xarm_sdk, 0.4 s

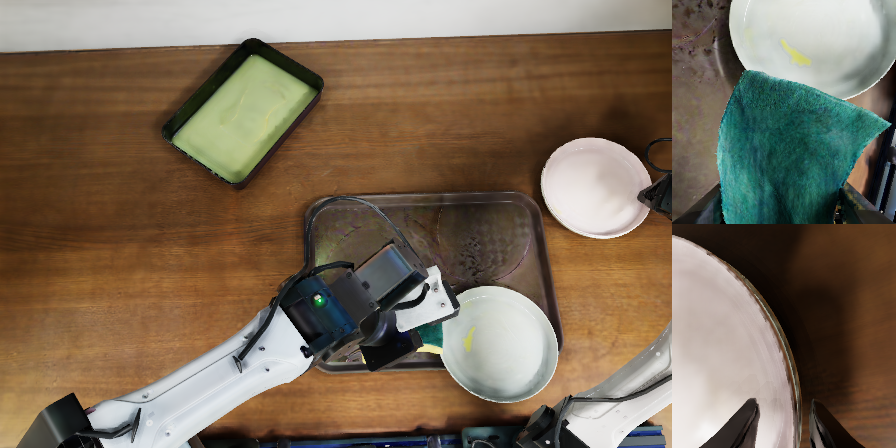R 383 -510 37, 43 17 -89, -34 -88 -34, 25. L 160 -62 150, 3 -49 -87, -94 -32 14, 45. Camera 28 32 898, 36 -1 -93, -4 -100 0
right.set_servo_cartesian([383.4, -510.5, 36.9, -159.1, -18.4, -28.2])
right.set_gripper_position(230)
left.set_servo_cartesian([160.1, -62.3, 149.9, 170.8, -28.2, -67.0])
left.set_gripper_position(412)

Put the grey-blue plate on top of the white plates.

right.set_servo_cartesian([375.3, -519.4, 96.7, -160.1, -19.2, -24.4])
right.set_gripper_position(234)
left.set_servo_cartesian([159.9, -62.3, 149.9, 170.8, -28.2, -67.1])
left.set_gripper_position(272)
